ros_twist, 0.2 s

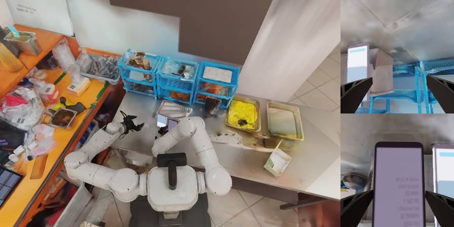R 465 -27 101, 79 -36 -49, 41 91 0, 74. L 532 215 119, 61 -59 -53, 69 72 1, 89. Camera -191 24 1314, 54 -3 -84, -4 -100 1

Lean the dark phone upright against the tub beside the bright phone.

right_twist: {linear: {x: 0.032, y: -0.009, z: -0.005}, angular: {x: 0.00, y: 0.00, z: 0.00}}
right_gripper: {position: 0.054}
left_twist: {linear: {x: 0.000, y: 0.000, z: 0.000}, angular: {x: 0.00, y: 0.00, z: 0.00}}
left_gripper: {position: 0.090}
